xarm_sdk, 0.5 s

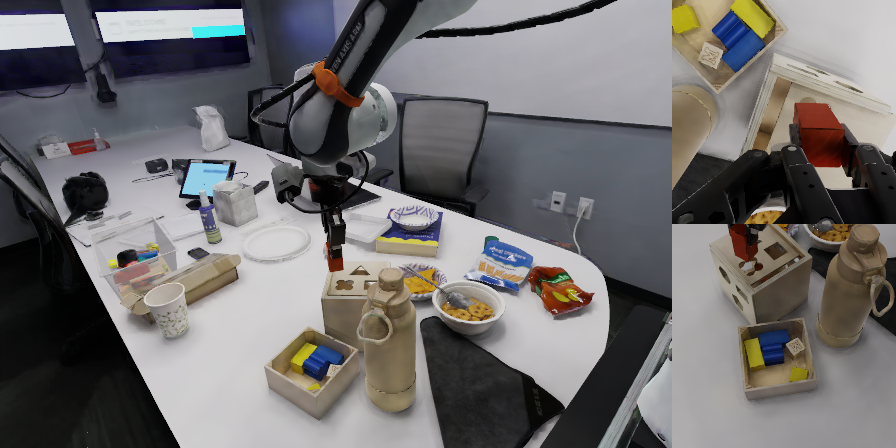R 565 113 230, 1 0 -100, 88 -48 1, 29. Camera 40 512 607, 71 -55 -44, -65 -76 -8
arm.set_servo_cartesian([564.8, 112.8, 230.5, 179.2, -0.2, 61.5])
arm.set_gripper_position(285)

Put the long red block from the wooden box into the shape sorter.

arm.set_servo_cartesian([540.5, 63.7, 219.7, 180.1, 0.0, 47.8])
arm.set_gripper_position(0)
